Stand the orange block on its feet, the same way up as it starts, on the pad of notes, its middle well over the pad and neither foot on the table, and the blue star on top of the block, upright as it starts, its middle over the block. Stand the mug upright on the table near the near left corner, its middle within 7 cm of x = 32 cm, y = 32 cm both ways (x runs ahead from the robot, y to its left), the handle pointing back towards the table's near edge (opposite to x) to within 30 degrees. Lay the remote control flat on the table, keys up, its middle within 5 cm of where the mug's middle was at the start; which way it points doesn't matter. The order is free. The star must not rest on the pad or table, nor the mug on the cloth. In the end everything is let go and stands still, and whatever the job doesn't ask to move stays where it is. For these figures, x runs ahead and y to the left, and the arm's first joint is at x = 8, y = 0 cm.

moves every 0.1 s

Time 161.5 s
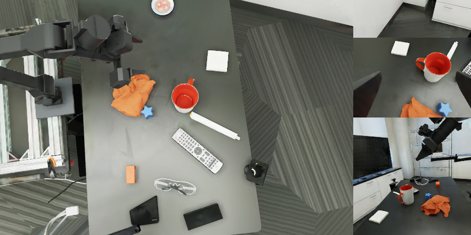C580 R478708328576564509511501401087

R503506497501502501460
R506511494501503502460
R511519488507510509470
R514524486513517515492
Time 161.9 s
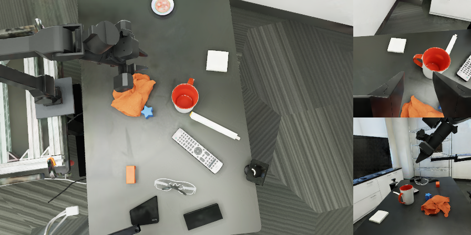C580 R481714325572570506502507400039

R516527483517524519509
R517529484517525521500
R517530482517527521500
R517529483516528520500
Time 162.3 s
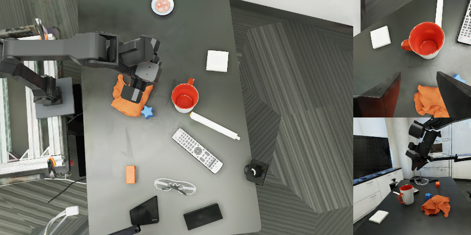C580 R487726318550586502462524411042

R516529483514530520500
R516529483513530520500
R516528484511531520500
R515529484510531520500
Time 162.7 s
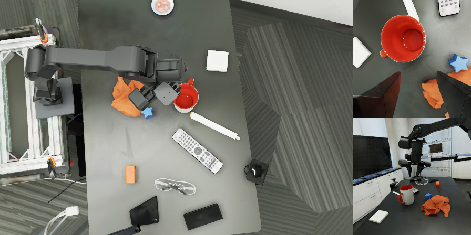C580 R494738312524597501422520440042

R513526487507526517500
R511524488505523514500
R508519493503514508500
R506515496502507504500
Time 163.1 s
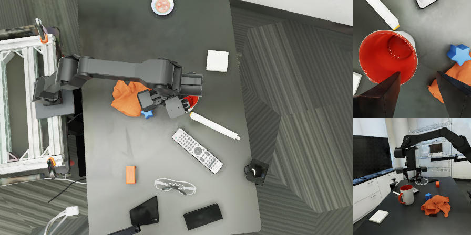C580 R497747308508600503407508465042

R503507498
R501502499
hold
hold
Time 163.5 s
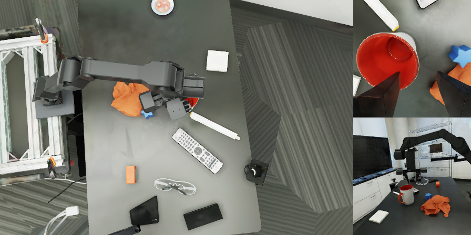C580 R498749308507600503407508465042

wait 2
R502506500
R503514500499500499500
R503523500
R504528500
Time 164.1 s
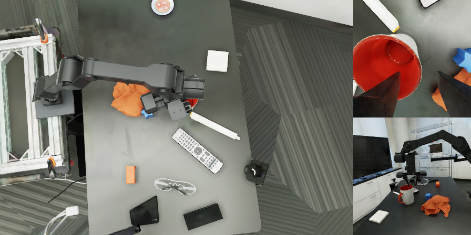C580 R499755308508600503407509465042

R504527500500500499483
R503524500500500499483
R501515500500500500468
R501507500500500500484
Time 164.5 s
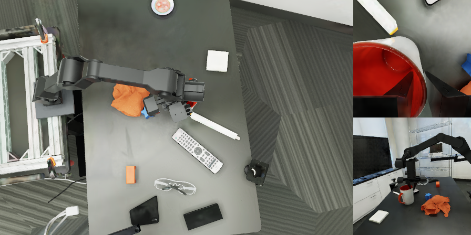C580 R500763308509600503407509465009

R500502500500500500488
R500501500500500500495
R500501500500500500495
R500501499500500500495
R500492499
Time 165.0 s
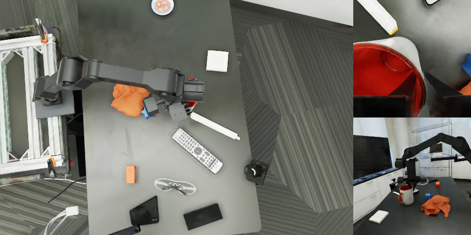C580 R500763308509600503407509465006

R499482501
R498471503500497500495
R496464506500494499495
R486468523500484499495
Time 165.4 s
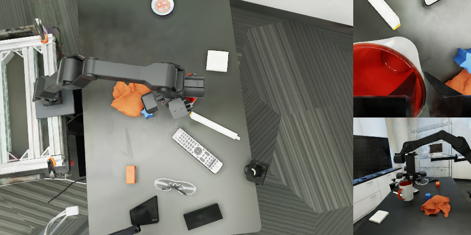C580 R498753310508600503409509459006

R476475539500476499495
R469483550499469500495
R467486553499467500495
R466489554500466499495
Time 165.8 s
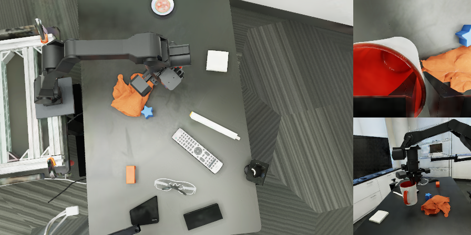C580 R486746330505600506434508425006

R466490554500466499495
R466492555500466499495
R465492554500466499495
R465494554500465500495
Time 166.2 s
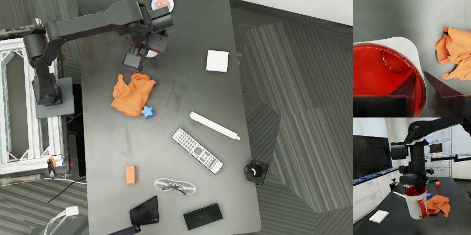C580 R472743352502600508476509403006

R465494555500465500495
R465495555500466499495
R465497555500466499495
R465503554500466499495
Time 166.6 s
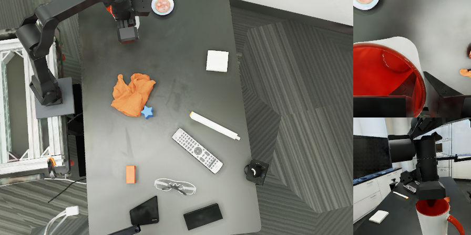C580 R458743374498600508523508403006

R466506554501466499495
R471516547501472499495
R476522540501478499495
R487523523500489500495
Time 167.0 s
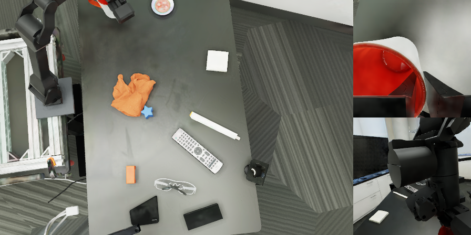C580 R447750391496600508556509418006

R494519510500496500495
R500508502
hold
R501497500
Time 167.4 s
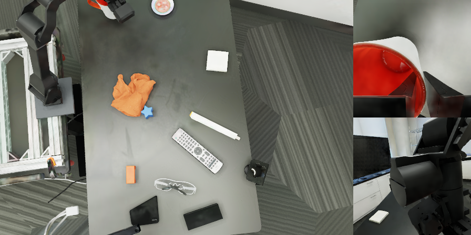C580 R447754392495600508558509419006

R501498500
R500498501
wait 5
R500505500
R500509500
R500516500
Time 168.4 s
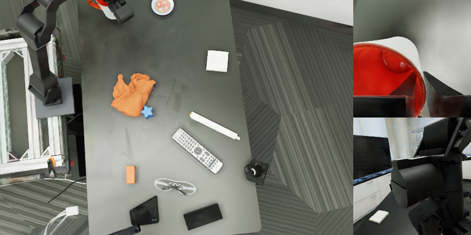C580 R447756392496600508558509419006

R500518501
R500518501500500500505
R500516500
R500510500500500500514
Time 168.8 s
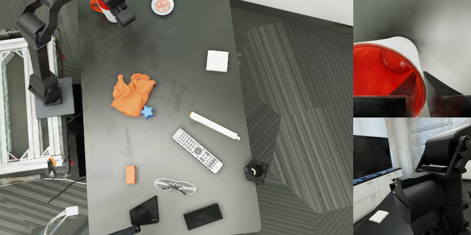C580 R447762393496600508558509419007

R500506500500500500514
R500502500500500500510
R499502499
R499502499
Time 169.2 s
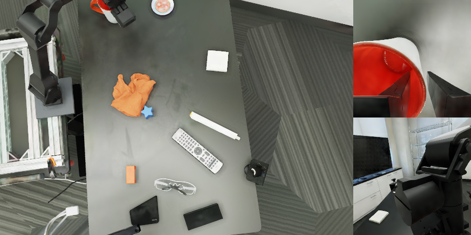C580 R447763393496600509558509419019

R500502499
R500502499
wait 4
R500492499500500500520
R500483499500500500520
R501470498500500499510
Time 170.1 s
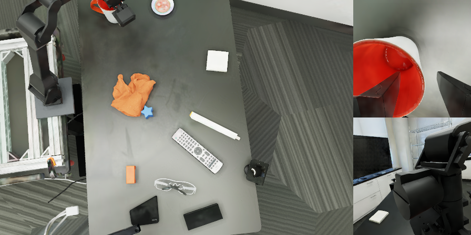C580 R447759392496600508557509419041

R502462497
R504469483501504498500
R504480469501508497500
R506493449501517495535
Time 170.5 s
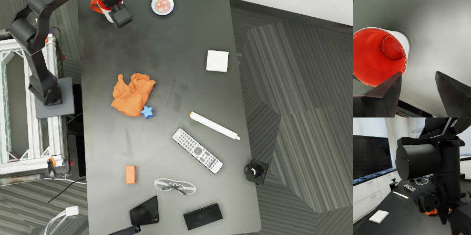C580 R448748383499600510551509414045

R508498438501524493535
R509504432501527492522
R509506432501528491500
R508507432501528491500
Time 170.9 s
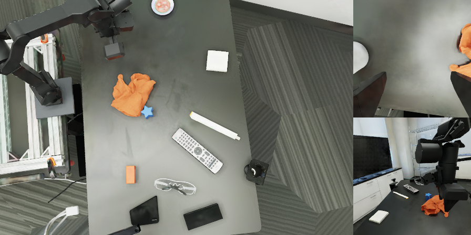C580 R451749357514599508517506402075

R508508431500528491500
R507509431498528491500
R507509431497528491500
R508509431496528491500
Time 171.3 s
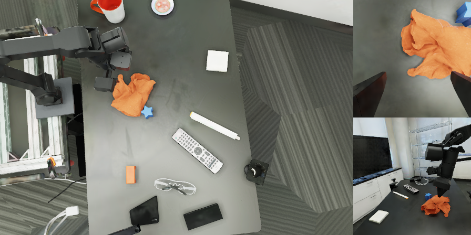C580 R454753329527596497478504402075

R507510431495528491500
R507511431494528492500
R507510431493528493500
R506510431493528493500
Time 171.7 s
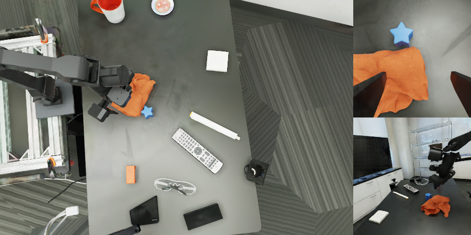C580 R457757302533592477443500418075

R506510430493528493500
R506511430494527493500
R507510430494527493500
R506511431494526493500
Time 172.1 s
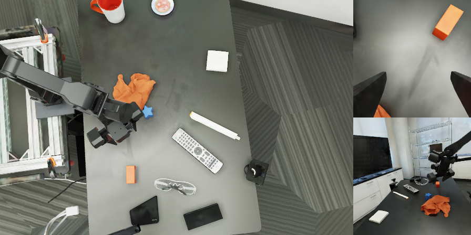C580 R459762274528586458417500445075

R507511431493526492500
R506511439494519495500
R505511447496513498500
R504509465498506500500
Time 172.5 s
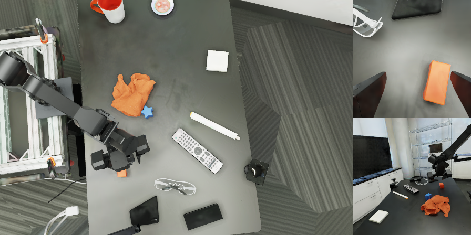C580 R461767251521582446406502467075

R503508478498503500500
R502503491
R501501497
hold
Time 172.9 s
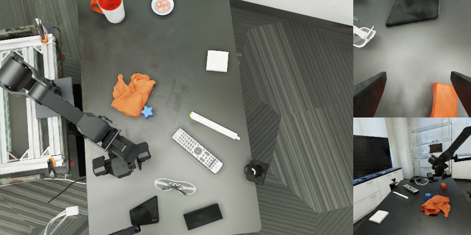C580 R461769248520581445405502468075

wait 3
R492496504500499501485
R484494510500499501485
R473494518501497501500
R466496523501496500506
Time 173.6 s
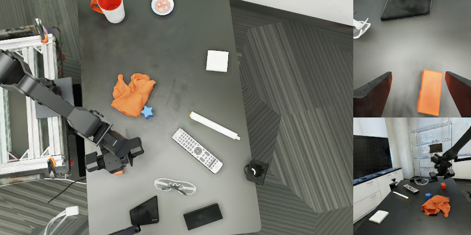C580 R454766252521581445406501466061

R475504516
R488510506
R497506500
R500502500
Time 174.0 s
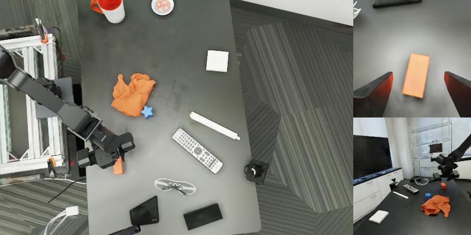C580 R449768255522581446407502464060

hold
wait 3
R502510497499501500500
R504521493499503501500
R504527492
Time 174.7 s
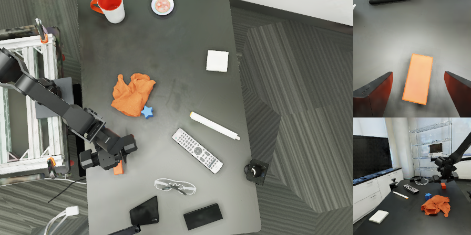C580 R450774253521581445406501466060

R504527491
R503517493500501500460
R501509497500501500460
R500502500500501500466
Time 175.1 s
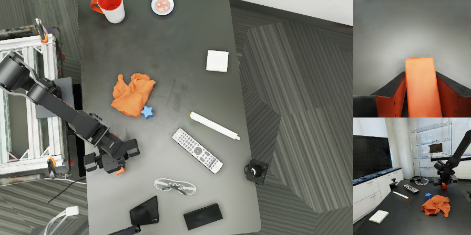C580 R451780251520581445406500467028

R500501500500500500484
R500500499500500500485
R500500500500500500485
R501500500500500500485
hold
R500490500
R500480500
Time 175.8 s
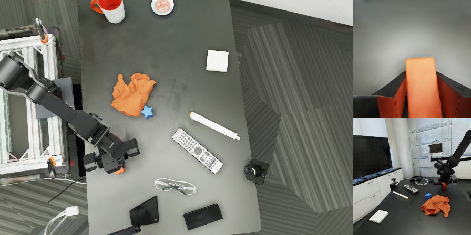C580 R451778251519581445406500467027

R503470497501492500490
R506465494501485501490
R515480485502481501490
R522500478502482501490
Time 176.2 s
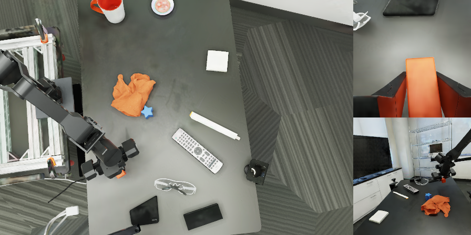C580 R455768247529583451413500450027

R516513483501487501490
R508516492500491500490
R501512498500497500490
R500504500
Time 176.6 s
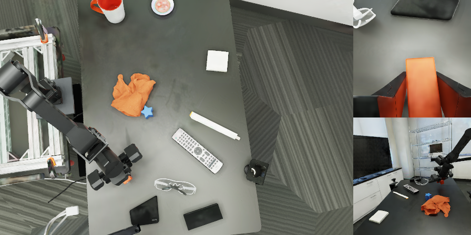C580 R458773244534583456419501441027

hold
hold
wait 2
R505498506
R510498512
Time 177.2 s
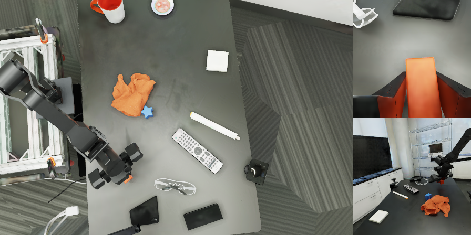C580 R459773245533583455419501441027

R523495529501496500490
R531491540501493500490
R539487550500488500490
R541487553500486499490
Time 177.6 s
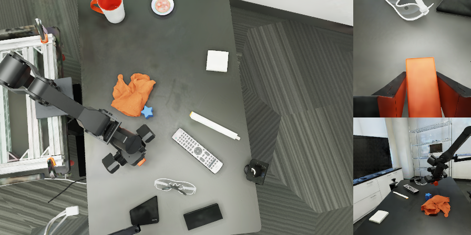C580 R472769262538583460427501432027

R542487555500485499490
R542486554500485499490
R542488554500484500490
R542489555500484500490
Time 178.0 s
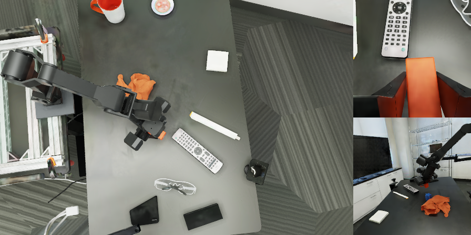C580 R489764283547583470443502418027

R542492556500484500490
R542493556500484500490
R542495555500484499490
R542497556500484499490
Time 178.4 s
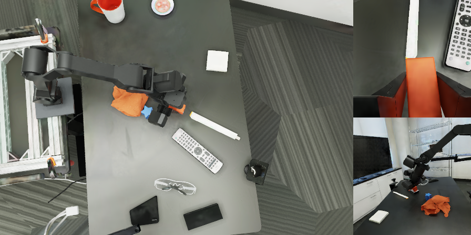C580 R506762305553582480463502407027

R542500556500484500490
R542501556500484500490
R543503556500484499490
R542505555499484499490
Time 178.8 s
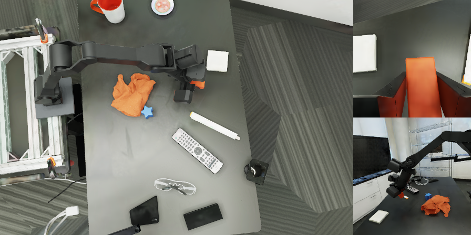C580 R523763327557582492484502401027

R542507554499484500490
R541507554500485500490
R535509548500489500490
R530510541500492500490
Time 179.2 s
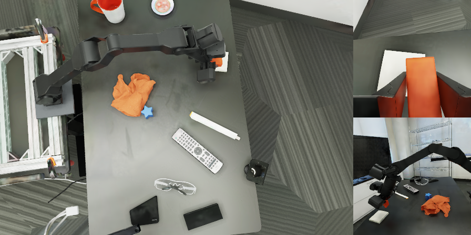C580 R539766348557582503502502400027

R520511526500496500490
R511511514
R504507505
R501503503
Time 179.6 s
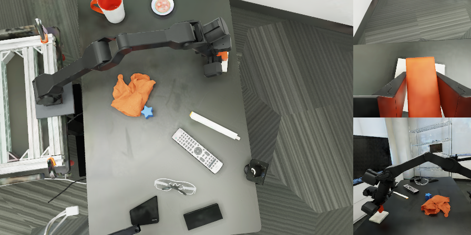C580 R543770353557582504505501400027

hold
hold
hold
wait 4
R500506499
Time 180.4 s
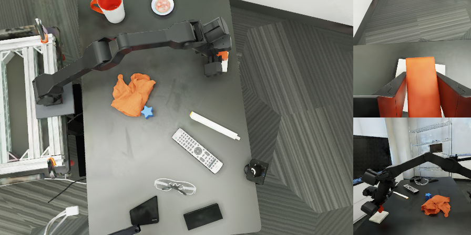C580 R543770353557582504505501400027

R500514499
R500518500499500500506
R500518500
R500512500499500501514
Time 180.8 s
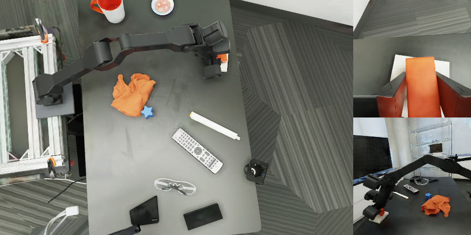C580 R543776353557582503505501400029

R500506500500500501513
R500502500500500500509
hold
hold
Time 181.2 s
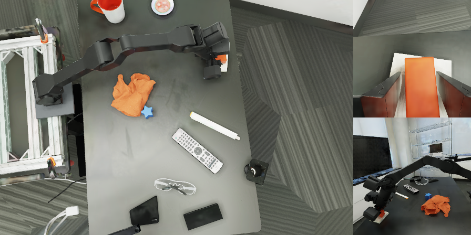C580 R543777353557582503505501400039

hold
hold
R496492500500500500515
R491483499500500500515
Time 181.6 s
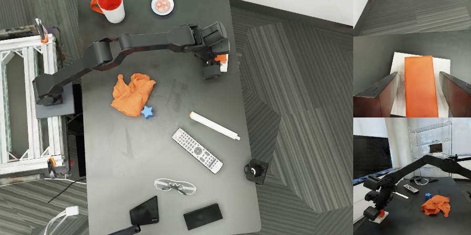C580 R542775353557582503505501400053

R487474497501501500507
R484470494501502501500
R481477474502507503526
R481485453502512504526
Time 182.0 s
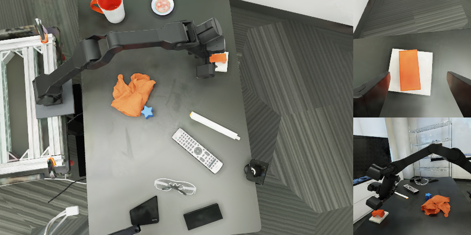C580 R536764346556583501499502400075

R481494436502517505514
R482499430502519506500
R483502428502519506500
R484503427502519506500
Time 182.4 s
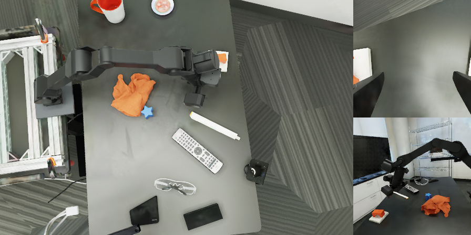C580 R529764318548587490473504404080

R484505427502519505500
R485506427501519505500
R485506428501519505500
R485506428502519505500
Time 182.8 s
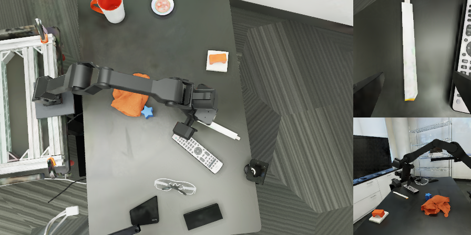C580 R523765289538590480448503415080

R488508436502516504500
R490509443501513504500
R494509464500507503500
R497509478500503501500
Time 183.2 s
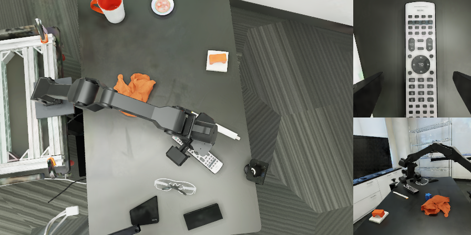C580 R519769269530592476435501424080

R500506492
R500503497
hold
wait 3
R503509499
